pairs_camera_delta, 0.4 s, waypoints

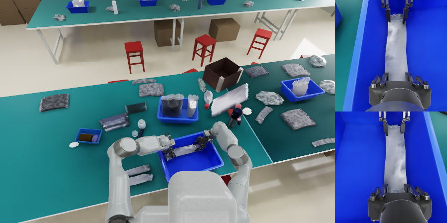R 219 300 1453, -48 60 64, -30 -80 53, 44. L 54 337 1417, 34 43 84, 30 80 -52, 44. Camera 1345, 2 -63 -78

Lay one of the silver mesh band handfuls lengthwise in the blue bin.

R: position x=+1 y=+2 z=+2 rotation rx=+0.1 ry=-0.1 rz=-0.4 grip=+16 | L: position x=-1 y=+2 z=+1 rotation rx=+0.2 ry=-0.4 rz=+0.1 grip=+16
